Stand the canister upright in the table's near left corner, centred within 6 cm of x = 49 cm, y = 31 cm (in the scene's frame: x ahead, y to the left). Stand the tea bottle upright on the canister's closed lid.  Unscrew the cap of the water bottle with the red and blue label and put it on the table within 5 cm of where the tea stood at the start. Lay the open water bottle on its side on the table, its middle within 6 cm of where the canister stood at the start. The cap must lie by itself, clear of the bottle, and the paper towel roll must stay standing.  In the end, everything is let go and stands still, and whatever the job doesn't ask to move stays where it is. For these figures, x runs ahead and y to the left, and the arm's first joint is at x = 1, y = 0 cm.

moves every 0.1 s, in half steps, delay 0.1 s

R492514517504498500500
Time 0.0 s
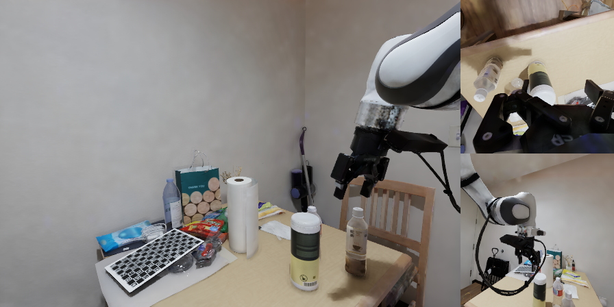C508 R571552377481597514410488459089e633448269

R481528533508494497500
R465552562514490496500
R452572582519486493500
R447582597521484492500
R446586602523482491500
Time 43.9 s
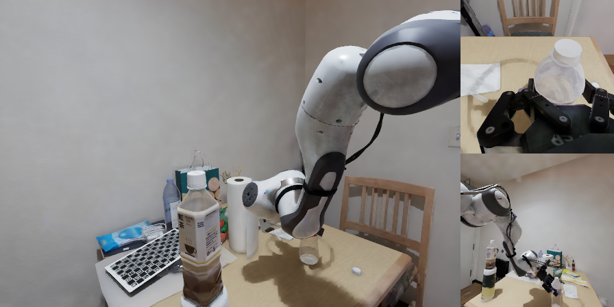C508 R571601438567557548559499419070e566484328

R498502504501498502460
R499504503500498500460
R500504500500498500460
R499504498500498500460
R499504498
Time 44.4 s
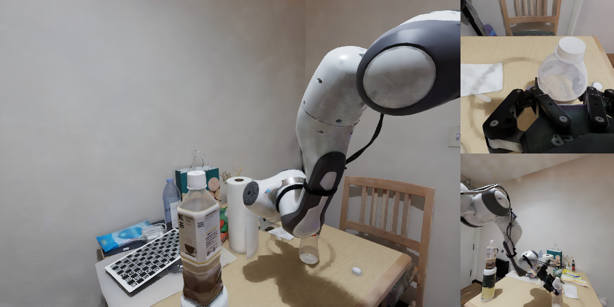C508 R571601439566557549560500420057e566484328

R500504496
R500502496
R500502496
R501472494498502504490
R503442493499502506490
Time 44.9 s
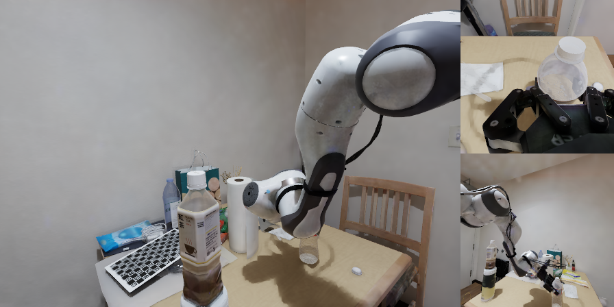C508 R570601439566557550560500420057e566484328

R505438481493508523490
R507438465487514539490
R511454449479520553490
R517466440476522560490
R517478436474522561490
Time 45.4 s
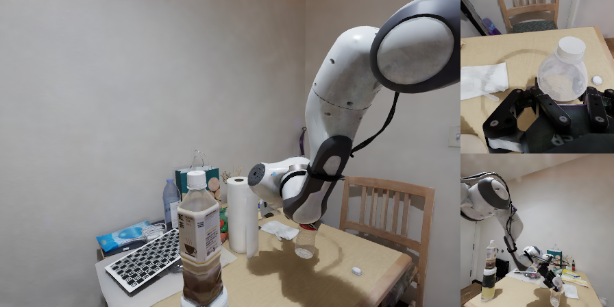C508 R570596438558569544555508417057e572477327

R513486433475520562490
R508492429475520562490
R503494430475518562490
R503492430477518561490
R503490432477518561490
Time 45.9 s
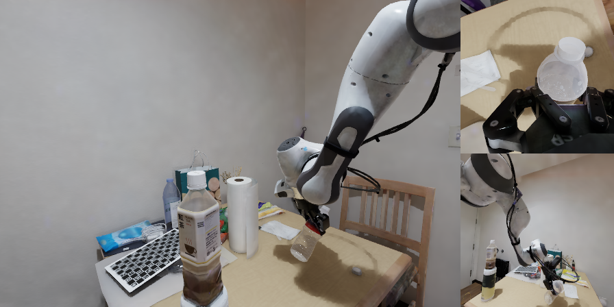C508 R572598430532591528537515408057e587467328

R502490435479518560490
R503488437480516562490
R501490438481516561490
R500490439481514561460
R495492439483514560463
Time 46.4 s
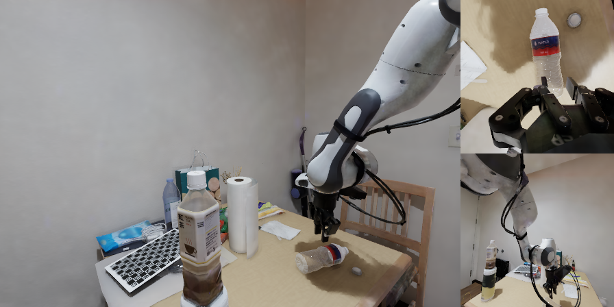C508 R573601422497599513517514402034e600462329

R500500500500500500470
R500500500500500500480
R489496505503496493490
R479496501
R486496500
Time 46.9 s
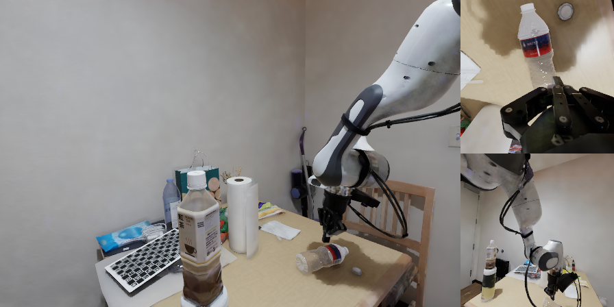C508 R575602420485598511511512401000e606462330

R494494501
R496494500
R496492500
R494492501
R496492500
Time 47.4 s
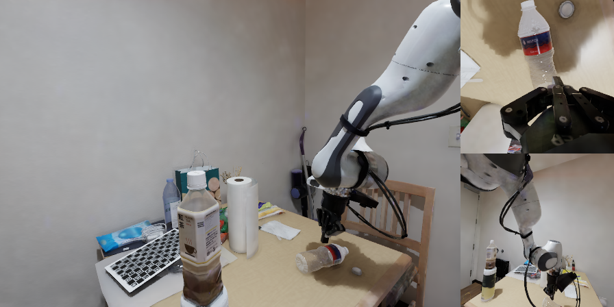C508 R574602420485598511512513402000e605462330

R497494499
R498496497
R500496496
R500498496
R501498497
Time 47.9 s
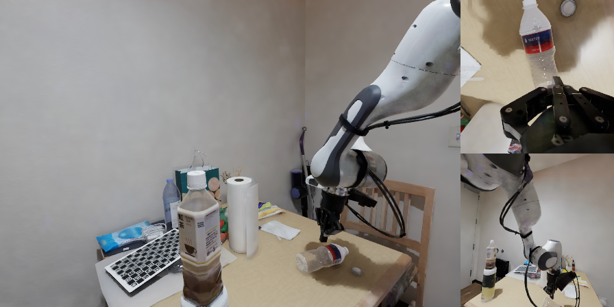C508 R573602420485598511512513402000e605462330

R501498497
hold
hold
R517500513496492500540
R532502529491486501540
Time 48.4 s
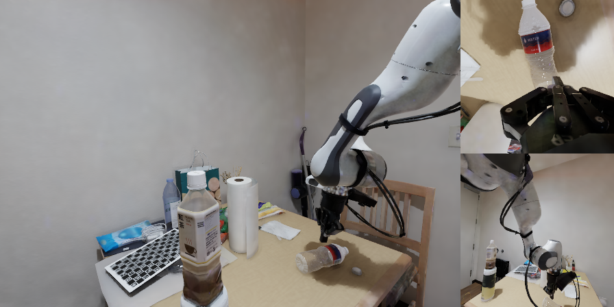C508 R573602420486598510512512401001e605462331

R557506554485474502540
R577514575482464504540
R572522578483464503540
R559530572486468504540
R526532550492478505540
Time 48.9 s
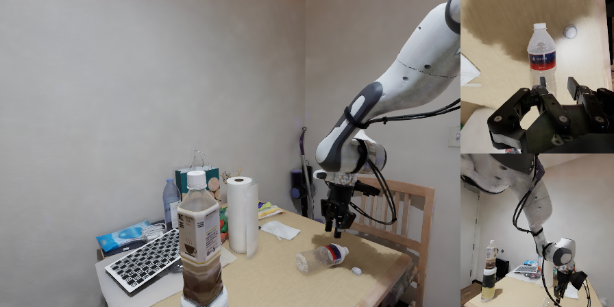C508 R585600427485599498526502403046e609465335

R503530531496486505537
R490524518499490506528
R487518510500492504518
R489514509500494504508
R491512508500494504500
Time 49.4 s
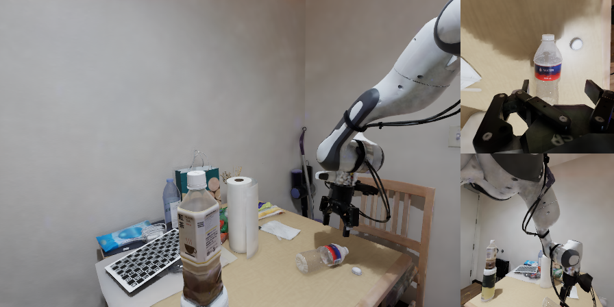C508 R588602431485599494531499405089e611469340

R495512508
R497510507
R500506504
hold
hold
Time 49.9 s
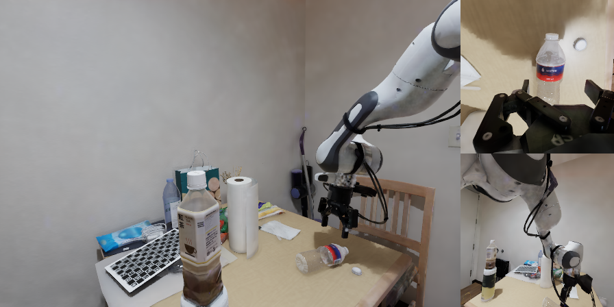C508 R587604432484598494534500406089e612470341

R497496499
R496496498
R496498498
R498498497
hold
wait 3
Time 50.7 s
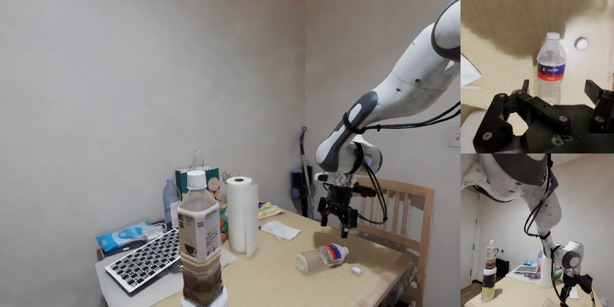C508 R587604432483598494533500406089e612471342

R497520495
R491542494
R489562493
R485576495
R486578497
R488572500
R488564503
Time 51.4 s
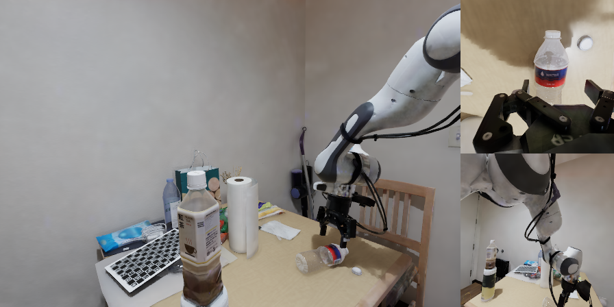C508 R585613430483598493533499406089e611474345

R489558505
R488556507
R489554509
R491542512
R492528514
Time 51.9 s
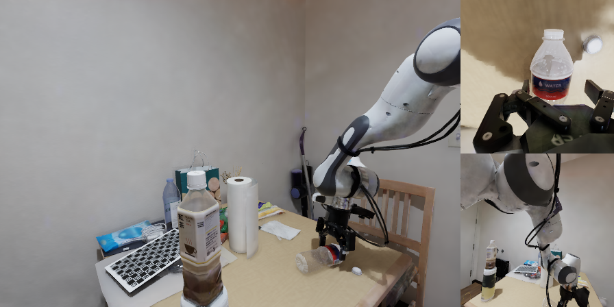C508 R584622429483598493533499406089e610479349

R493516516
R493510516
R494508513503498498460
R494508513503498498460
R496510509503498498460
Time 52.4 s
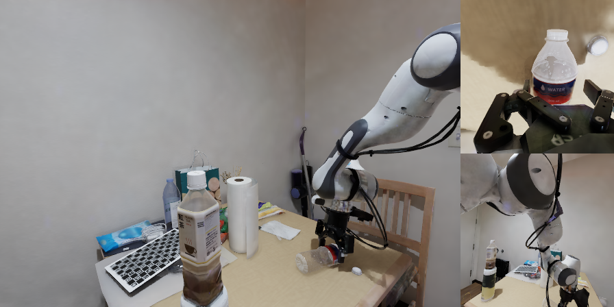C508 R583624430483598493533499406081e610480350

R500508507502500499460
R505506504502500499460
R506504501501500497460
R504504500499500498460
R504504500499500498460
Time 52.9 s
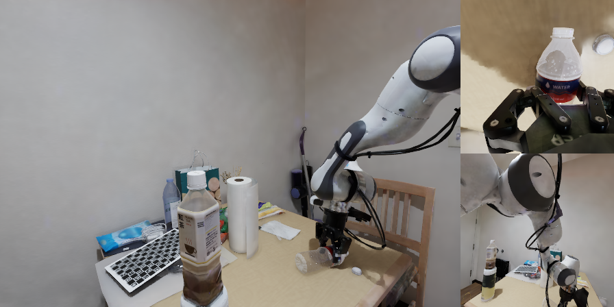C508 R582625431483598494534500406056e609481350

R504504500
R504504500
R503504498
R503504498
R500470496
R495438492
R455434455
R412432416
R382444382
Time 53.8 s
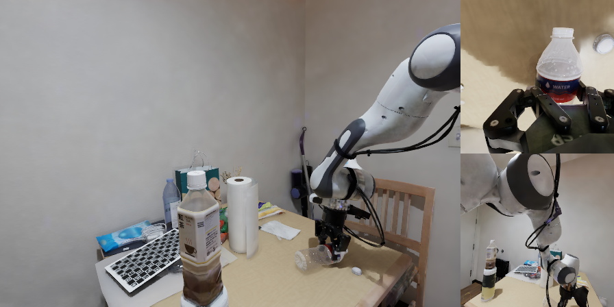C508 R581622431484599495534501406056e608480349

R368458363
R399480384
R435498411
R474506443
R499510468503506501490
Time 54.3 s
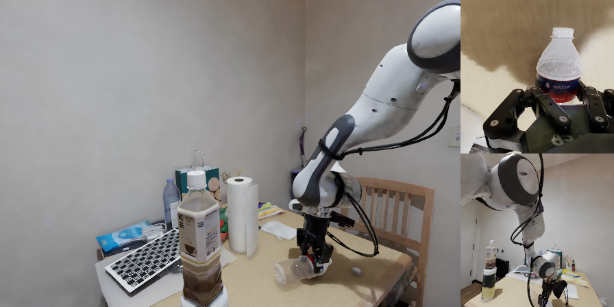C508 R560622414485599493536499407056e600475343

R503510482502506503490
R502512487502506503490
R498504489
R497500488
R497500488
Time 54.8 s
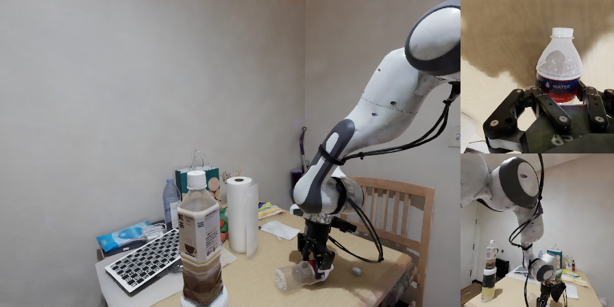C508 R561625412485599493535499407056e599476344

R497500488
R497500488
R497500488
R497500488
R497500488
R497500488
R497500488
R497500488
R497500488
R497500488
R497500488501502502533
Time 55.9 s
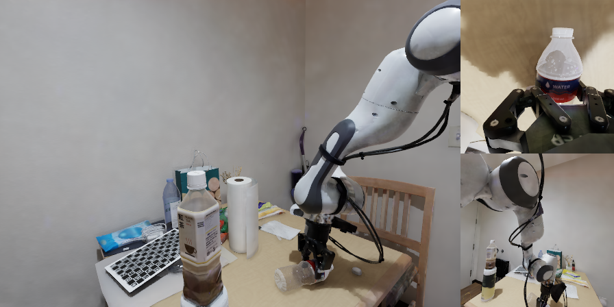C508 R561625412485599494535500406056e600476344

R497500488501502502532
R497500488501502502533
R497498488499502503525
R495490492499502503515
R496486498499502503506
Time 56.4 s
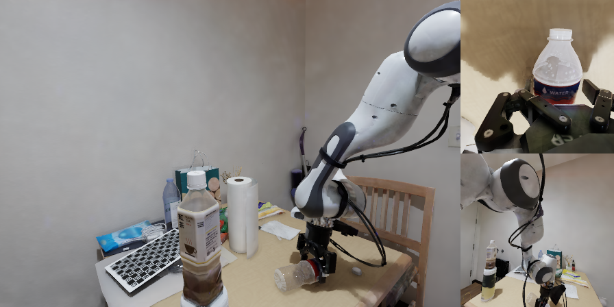C508 R561627411484599494534500406086e600476344

R497484499
R500486500
R501486497
R501490497
R501494494
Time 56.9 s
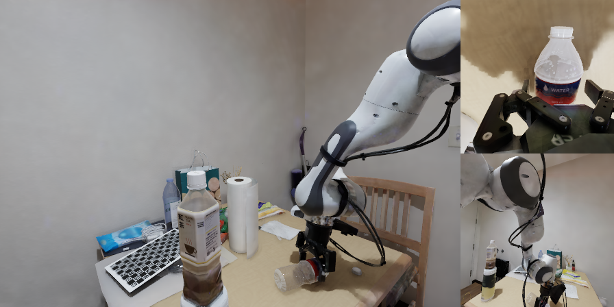C508 R560625411483598495534501406089e600476344

R501498494
R501500494
R506474499
R513446502
R520414506
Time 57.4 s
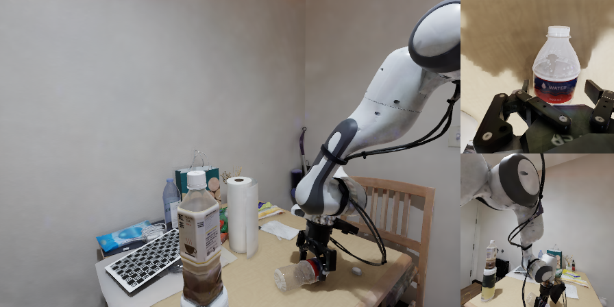C508 R560624411483598495534501406089e601474343

R528394506
R541374510
R553362509
R553376509
R550396509
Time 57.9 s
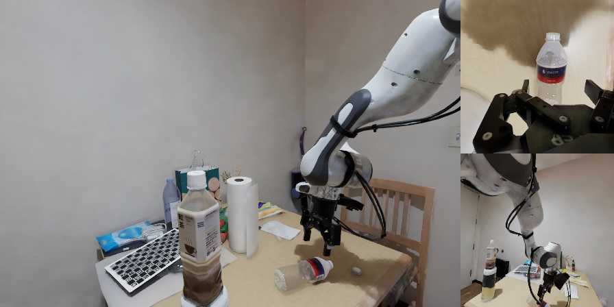C508 R565604414482598494532500405089e605465334

R537438503
R523474500501494497500
R512498497500494496500
R509508499500494496500
R507508503501494497500
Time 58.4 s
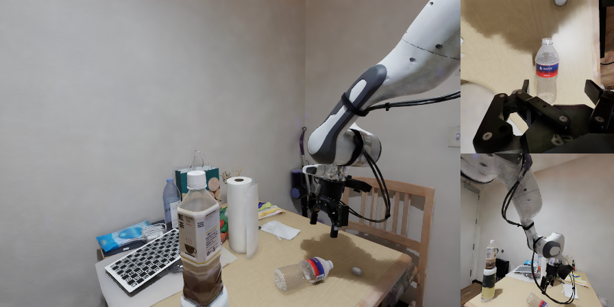C508 R570593414482598495531500405089e608459327

R506506506501494497500
R504504507501494497500
R504504507
R501504506
R499502506
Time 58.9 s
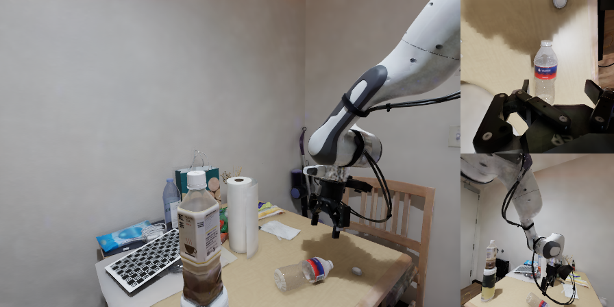C508 R571593414484599494533500406089e608459327

R497502507
R497502507
R497502507
R497502507
R498502504
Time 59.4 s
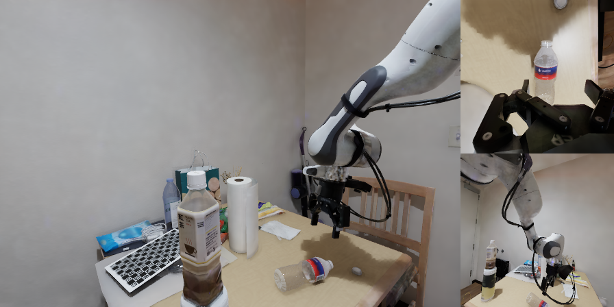C508 R571593414484599494534500406089e608459327

hold
hold
hold
hold
hold
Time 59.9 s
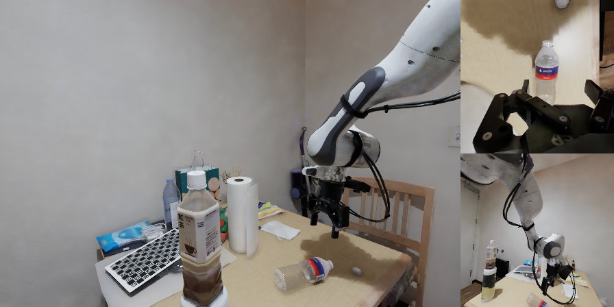C508 R571594415484599494534500406089e608459328

hold
hold
hold
hold
hold
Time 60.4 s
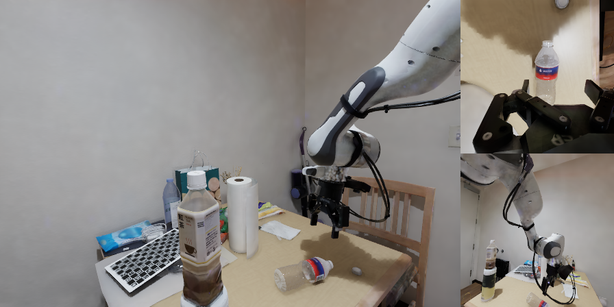C508 R571594415484599494534500406089e608459328

hold
hold
hold
hold
hold
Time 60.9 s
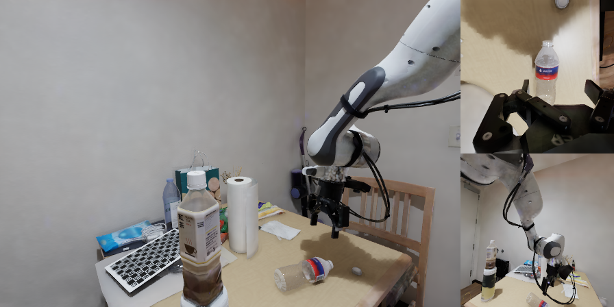C508 R571594415484599494534500406089e608459328

done
